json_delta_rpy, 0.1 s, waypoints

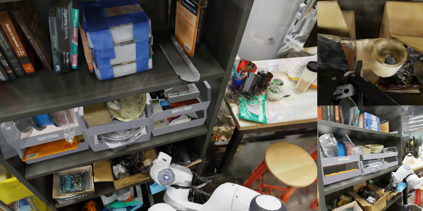R 449 -79 182, 58 5 -81, -8 100 1, 80. Camera -108 35 1329, 63 -18 -75, -28 -96 0

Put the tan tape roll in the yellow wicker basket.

{"arm": {"position": {"x": 17.3, "y": 4.2, "z": -23.9}, "rotation": {"roll": -0.1, "pitch": 0.6, "yaw": -1.0}}}
